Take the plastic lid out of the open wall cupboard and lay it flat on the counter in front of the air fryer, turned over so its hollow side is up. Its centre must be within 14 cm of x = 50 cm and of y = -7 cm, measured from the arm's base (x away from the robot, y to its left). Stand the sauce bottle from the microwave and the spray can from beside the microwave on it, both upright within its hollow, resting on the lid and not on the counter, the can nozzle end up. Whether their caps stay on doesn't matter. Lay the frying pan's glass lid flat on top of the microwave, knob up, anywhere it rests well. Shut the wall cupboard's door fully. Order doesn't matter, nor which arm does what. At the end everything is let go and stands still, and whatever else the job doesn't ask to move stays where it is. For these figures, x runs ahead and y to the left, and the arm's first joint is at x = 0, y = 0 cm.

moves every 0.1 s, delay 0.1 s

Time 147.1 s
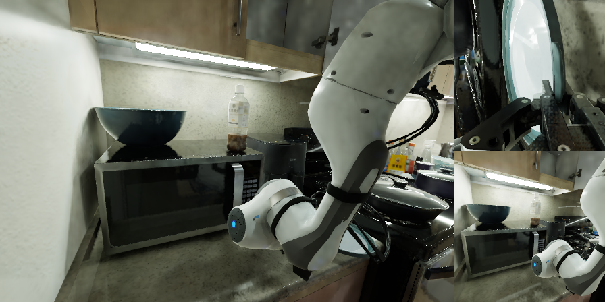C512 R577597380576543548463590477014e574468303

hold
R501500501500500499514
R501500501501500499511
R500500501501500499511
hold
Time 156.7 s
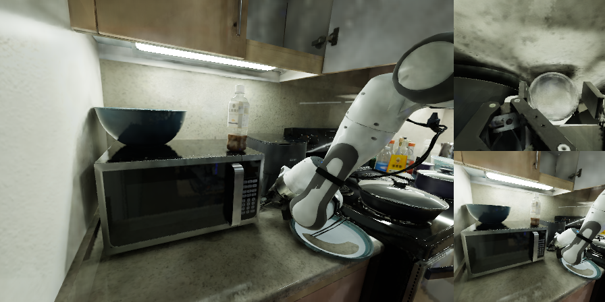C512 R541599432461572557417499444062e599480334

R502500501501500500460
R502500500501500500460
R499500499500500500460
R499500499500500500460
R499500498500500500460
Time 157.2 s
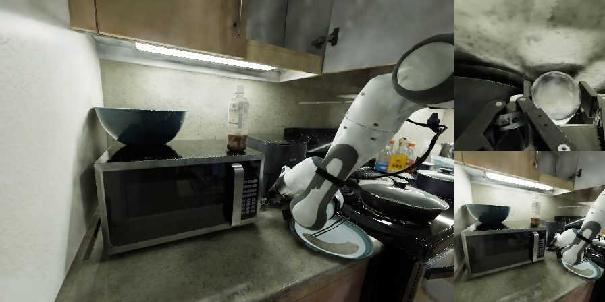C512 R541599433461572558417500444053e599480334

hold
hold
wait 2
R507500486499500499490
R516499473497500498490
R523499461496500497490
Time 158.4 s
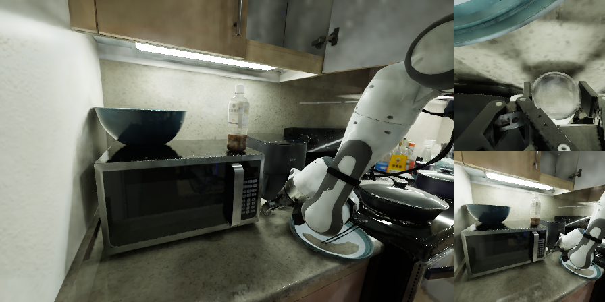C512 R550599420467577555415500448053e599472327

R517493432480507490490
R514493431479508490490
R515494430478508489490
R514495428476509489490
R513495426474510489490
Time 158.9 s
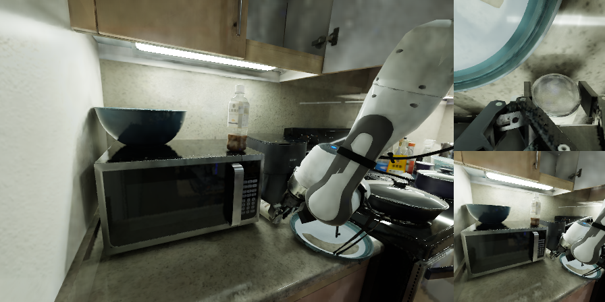C512 R554598405480589541410499457053e600461316

R512495425473510489490
R510496425474510489490
R509496426476509491490
R508498427477508492490
R508498430479507493490
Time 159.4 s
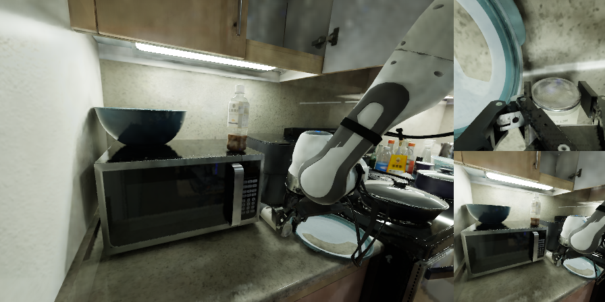C512 R556598385493599515404498471053e603454306

R507499431482507493490
R506499431484506494490
R506499430485506495490
R505499428485506495490
R505500426486505495490
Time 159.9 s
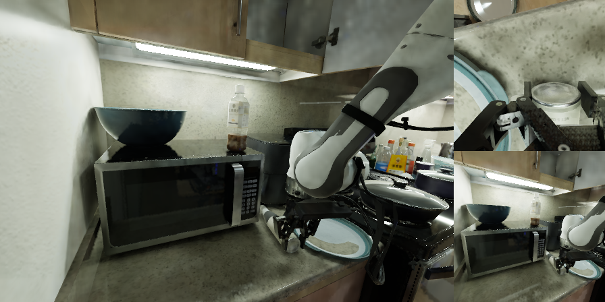C512 R556599366498600495402497483053e604451301

R505501425486505495490
R507501438489503495490
R508501450491501495490
R510500463493500496490
R509500470494499496490
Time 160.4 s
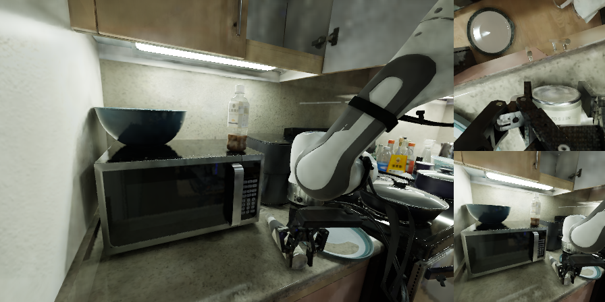C512 R555599354499599487401498488052e604450297

R509500474495499497521
R509500475495499497521
R509500475495498497521
R508499477496498497514
R504496484498498498505
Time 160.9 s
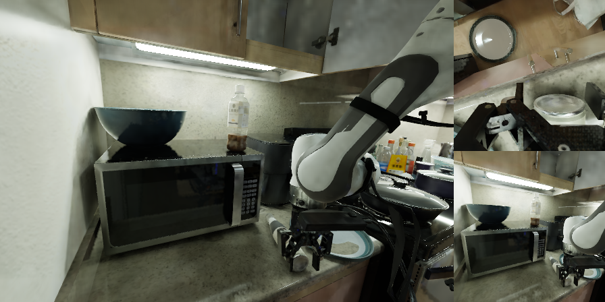C512 R556601349501599483401499488073e604449296

R503494492
R502494498
R503495501
R502498503
R502500502
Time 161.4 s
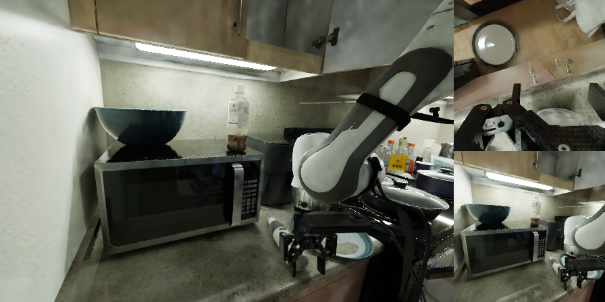C512 R557599346502598482401500488073e605449295

R501502502
R500502501
R497502516
R494503531499499499500
R491503544498498499500
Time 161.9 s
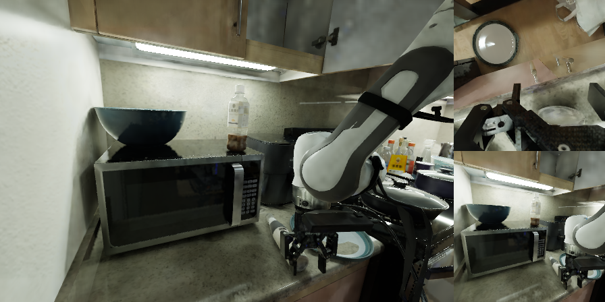C512 R557598348502599483401500487073e605449296

R490506549497498499500
R489509548497498500500
R490512542497497500500
R491512535497496500500
R493512529497496500500
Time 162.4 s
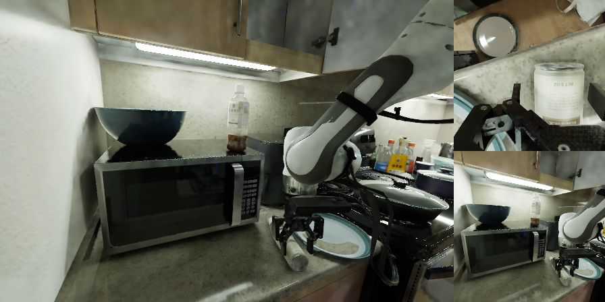C512 R555597361502598482401500488073e604452302

R493510524498496500500
R495509519498496500500
R496509517498496500500
R496508516498496500500
R497508516499496500500
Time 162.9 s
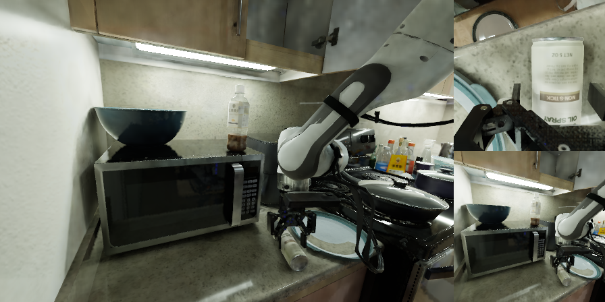C512 R553598367503598480401500487073e602455306

R497508517499497500500
R497509516499497500500
R497509513498497500500
R498509510498496500500
R498509508499496500500
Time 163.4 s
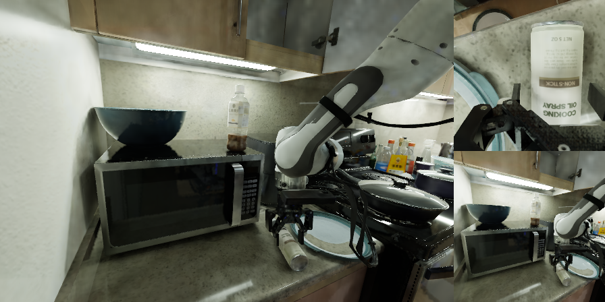C512 R553598370503598480401500487073e602456308

R499508507499497500500
R499508507499497500500
R499508507499497500500
R499507506
R498506504
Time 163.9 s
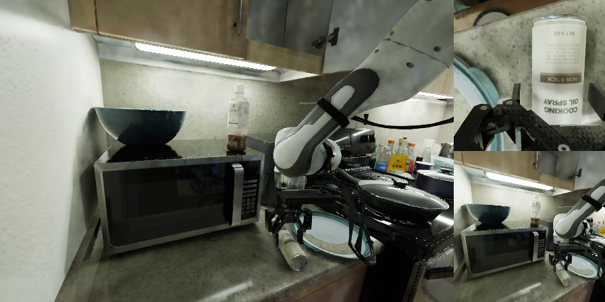C512 R553599371503598479401500485073e601457310

R498504502
R498501500
R498499499
R499497498
R500497498
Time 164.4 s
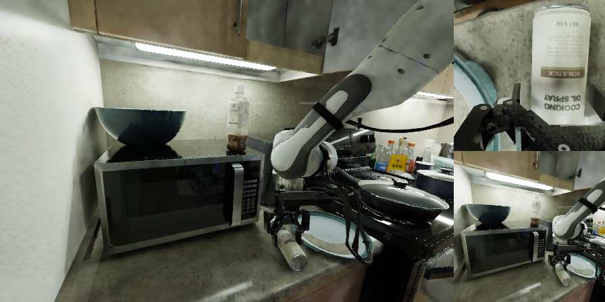C512 R552600372503598479401500484073e600458311

R501498498
R502498499
R502498499
R501498499
R501498498
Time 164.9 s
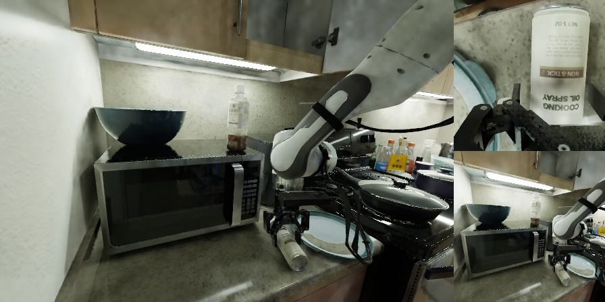C512 R552600372504598479401500484073e600458311

R501498498
R501498498500500500460
R501498498500500500460
R501499498500500500460
R501499498500500500460
R500500498500500500460
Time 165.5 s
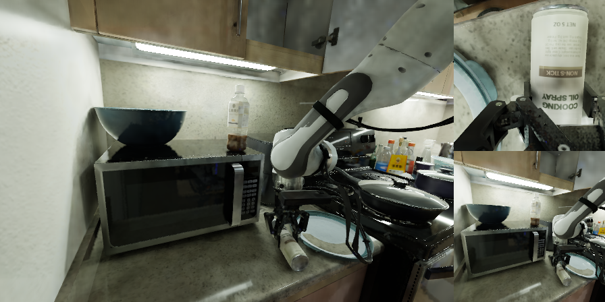C512 R552600372504598479401500484053e600458311

R500500499500500500460
R500500499500500500460
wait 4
R502481500502502500490
R505462499504504500490
R511447504511509499490
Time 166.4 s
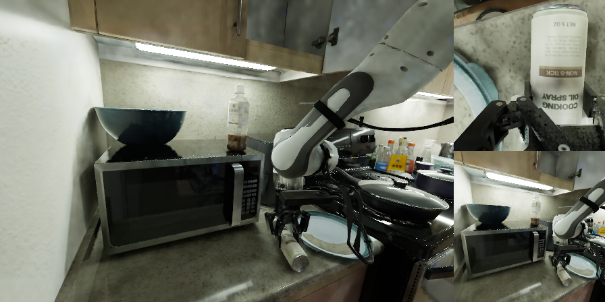C512 R553598372503598480401500485052e602456308

R516438509516513497490
R521442512520516496490
R522450514523518496490
R520459516524518497490
R518465518524518497490
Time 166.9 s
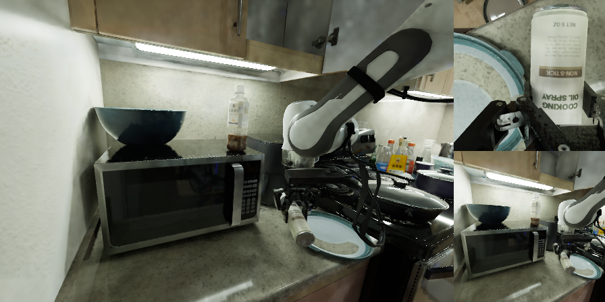C512 R559579376507600498400507501052e608448295

R517469519524518498490
R515471521524518498490
R515474521524517497490
R514476521524516497490
R513481521524516496490
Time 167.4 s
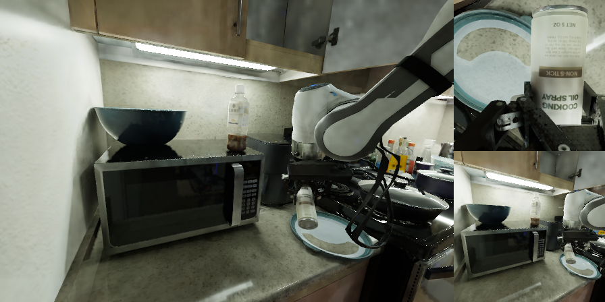C512 R568567384520594527405512528052e614444285

R512484521523515495490
R512490520523515494490
R514493519522515492490
R515498520521515490490
R515503521521515489490
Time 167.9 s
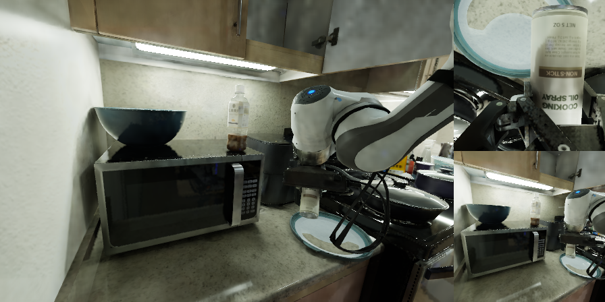C512 R575562390536580548413510548052e614444284

R513510522520514488490
R510515524520514487490
R508520525519514486490
R506522525519514486490
R505525525519513485490
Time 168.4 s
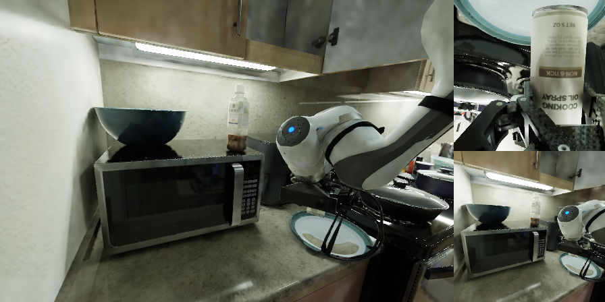C512 R584563394557560557424510565052e608447290

R504525525518512486490
R500522521513509489490
R499520519511508491490
R500517517509507492490
R500514516509506492490
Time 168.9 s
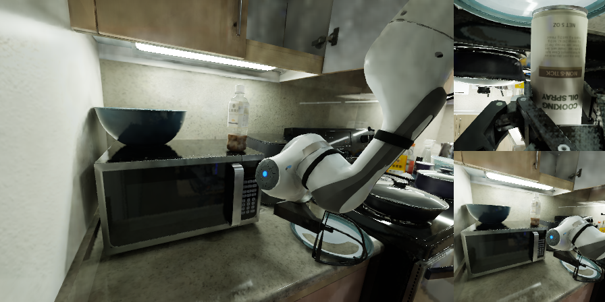C512 R589569399573537557436506577052e597455304

R500514515508505493490
R499514512506504494490
R499514511505504495490
R499514511505504494490
R500513511506504494490
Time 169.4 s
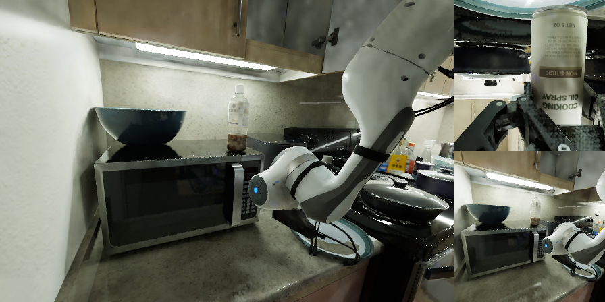C512 R591570401578528556441504581052e593460309

R499513510504503495490
R497513508502502496490
R496511507501501497490
R495509506
R495508505
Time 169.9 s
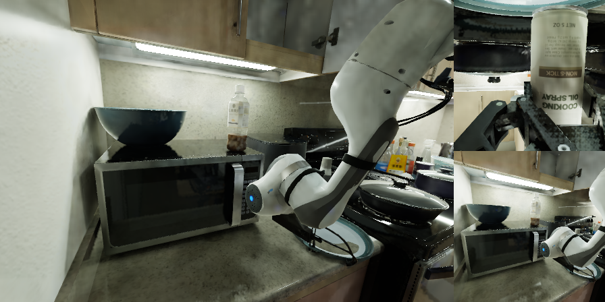C512 R592572403581522554444502583052e589464312

R495508505
R496507504
R497506503
R499504502
hold
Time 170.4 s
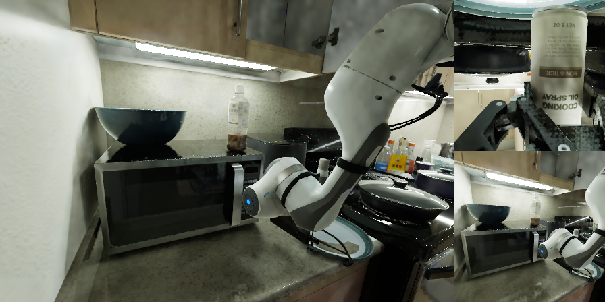C512 R591574404581521554444503583052e588466314

hold
R501498499
R500497499
R500498499
R500498499
R500498499
R500498499
R500498499
R500498499
R500505498
R500511498
R501516498
R501520498500500501490
R501522499
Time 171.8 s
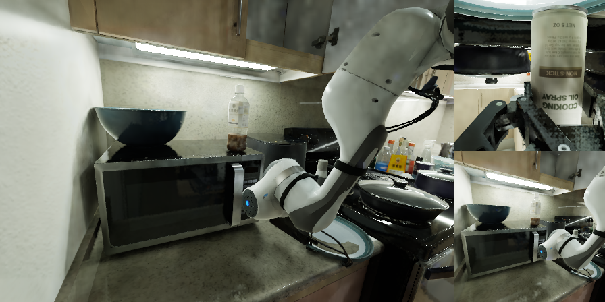C512 R590575404581521554444503583052e587467314

R500522500
R499521501
R498520502
R498518503
R498518504
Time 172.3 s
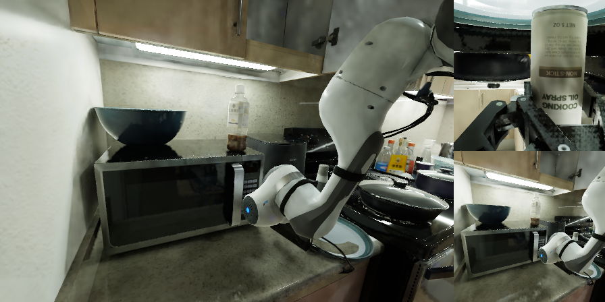C512 R591579403582520554444503583052e586469316

R498515504
R498514504
R498512504
R498511504
R498511504
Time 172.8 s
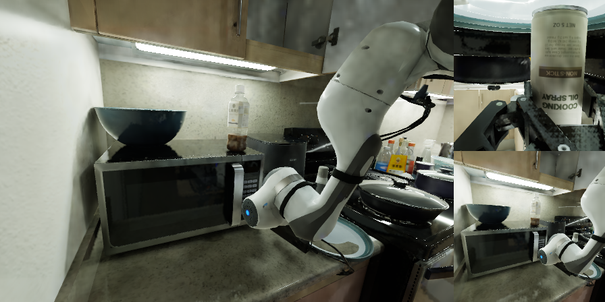C512 R591580403582520554444503583052e585470316

R498511504
R498511504
R499509503
R499505502
R499502501
hold
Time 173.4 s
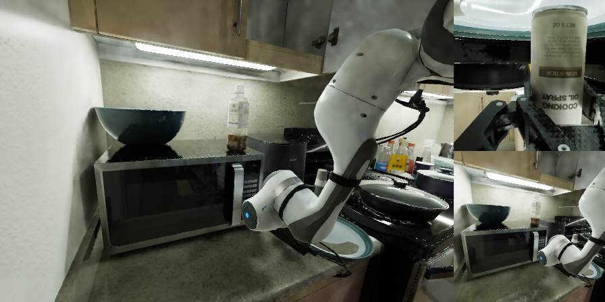C512 R591583404581521554444502583052e584471317

hold
hold
hold
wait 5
R501499499500500501530
R501499499500500501530
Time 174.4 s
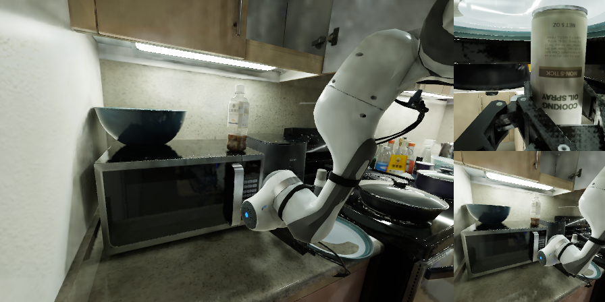C512 R590583404581521554444502583052e584471317

R501499499500500500530
R501499499500500500523
R501499499500500500514
R501499498500500500505
hold
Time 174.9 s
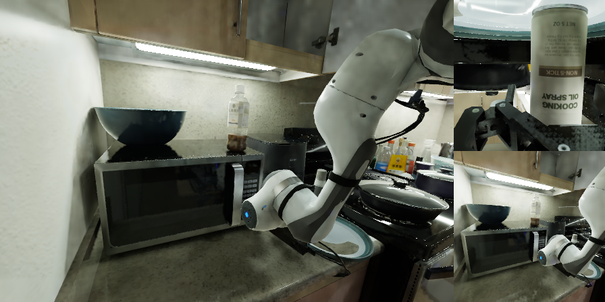C512 R590583404581521554444502583083e584471317

hold
hold
hold
hold
hold
hold
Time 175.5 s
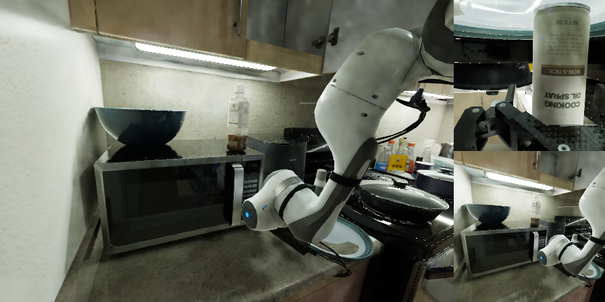C512 R591583404581521554444502583083e584471317

R488495492500498501500
R476489485500496501500
R466484478500494501500
R458473470499492501505
R456463465499491500505
R461447464498491500505
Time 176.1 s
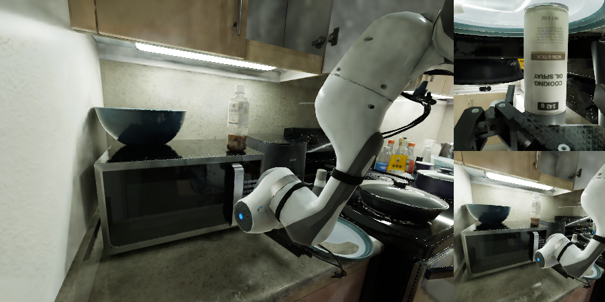C512 R578578398575523562436500577088e585466310

R466435465497490500500
R471427468496490501500
R475423469495489501500
R476423470494489501500
R474426470494488501500
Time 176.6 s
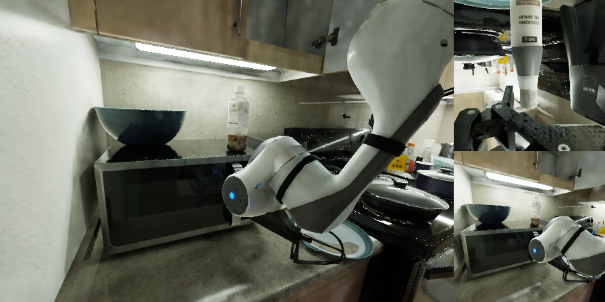C512 R564556389565525571427499568088e591454296

R470430473494487502500
R466432476494487502500
R462437481494487501500
R459441486494488501500
R455446492494488500500
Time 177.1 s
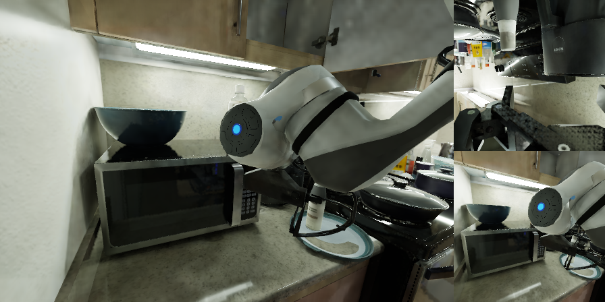C512 R551529380551529581416498554088e605445280

R450449498494489500500
R444453504495489499500
R440456509495489499500
R436461514495490499500
R433464519496490499500
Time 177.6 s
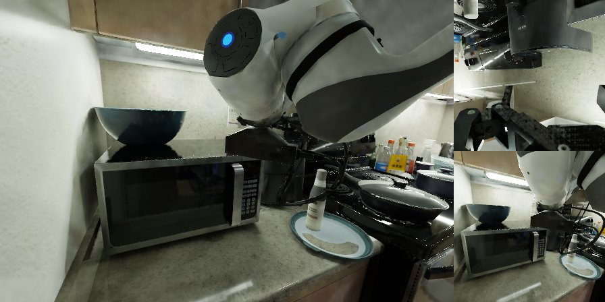C512 R534509379538532587409497540088e610444274

R439473520496492498500
R447483520497494497500
R456491519498495497500
R463495518498496497500
R469496515498497497500
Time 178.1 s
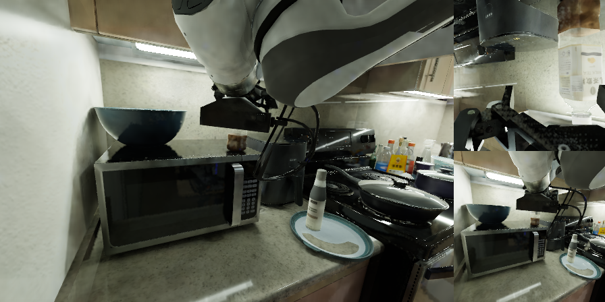C512 R517498383528534590405497531088e605445278

R473496513498497497500
R476496512499498497500
R480498510499498497500
R482499510499498498500
R482499510499498498500
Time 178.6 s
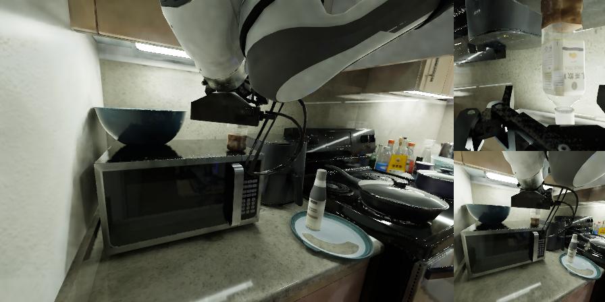C512 R513496385527534590404497529088e602446280

R481498510499498497500
R481498510498498497500
R483500509498499497500
R486501508498499498500
R488503508
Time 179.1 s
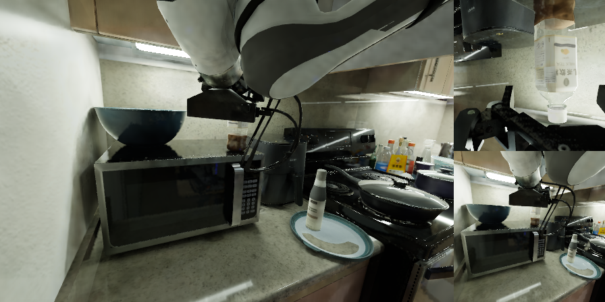C512 R510495386525534591404497528088e601446281

R489503507
R489503507
R490503507
R491504507
R494503505
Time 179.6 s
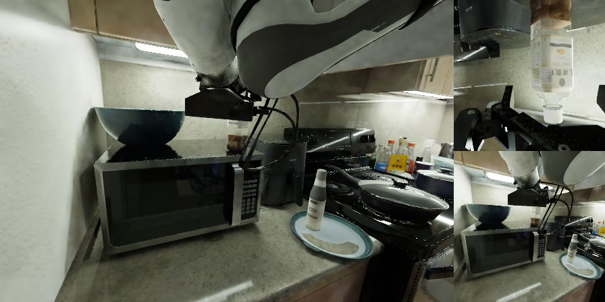C512 R508495387525534591404499527088e600447282

R497502503
hold
R502498500
R503498499
R504498499
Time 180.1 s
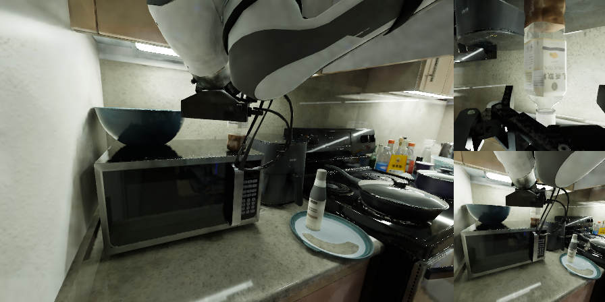C512 R506496388525535590404499527088e598448283

R504499499
R504499499
R504499498
R504499498
R503499498
R503499498
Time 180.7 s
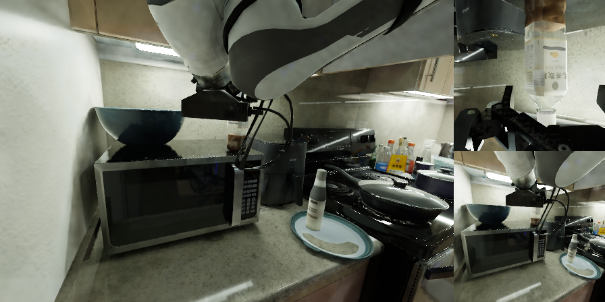C512 R506496388525535590404500527088e598448283

R503499498
R502500498
R502500499
R502501499
R502501499
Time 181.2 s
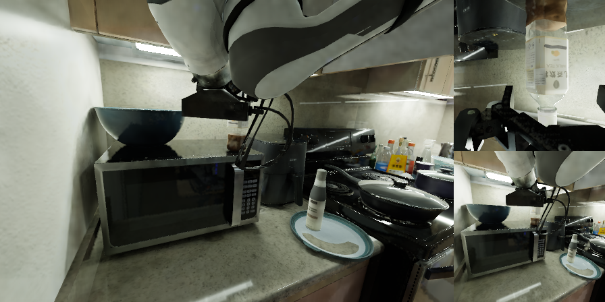C512 R507495388525535590404500527088e598448283

hold
hold
hold
hold
hold
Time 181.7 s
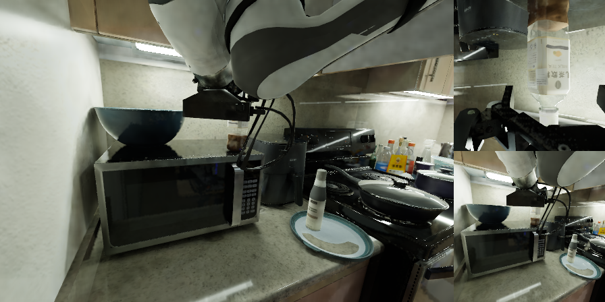C512 R507495388526535590404500527088e599448283

R503506514
R506512527500500500500
R508517539
R503515534
R499515534
R496514531
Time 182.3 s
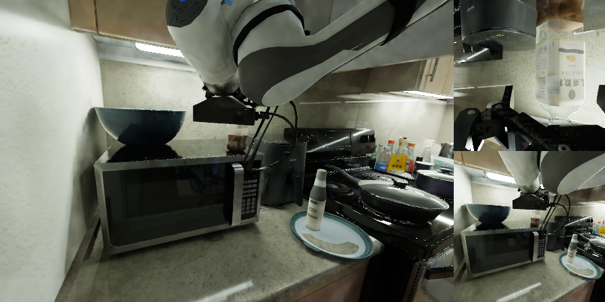C512 R513499397528535589404501530088e599448285

R495513530
R494512528
R493510526
R491508523
R490507520502498502500
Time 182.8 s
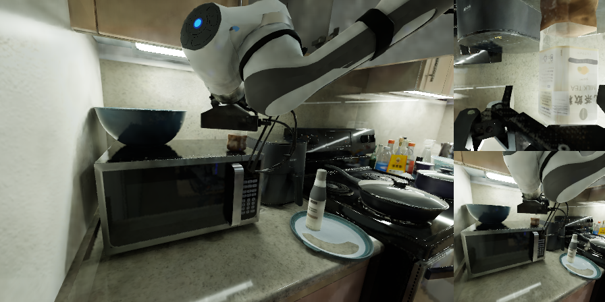C512 R515502403528535589404502529088e598449288

R488505516502498502500
R488505516502498502500
R488505517502498502500
R489505518502498502500
R490506519501499503500
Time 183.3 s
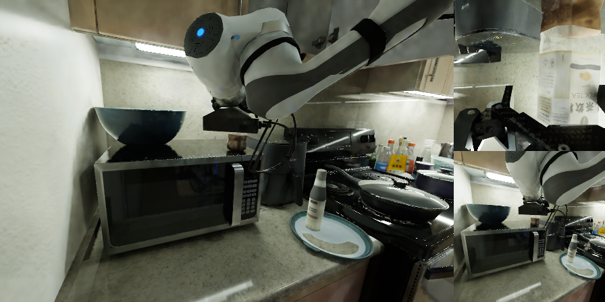C512 R516503406528534590404503529088e598449289

R489505517501499503500
R488504514501498503500
R488504512501498503500
R488503511501498503500
R488503510501498502500
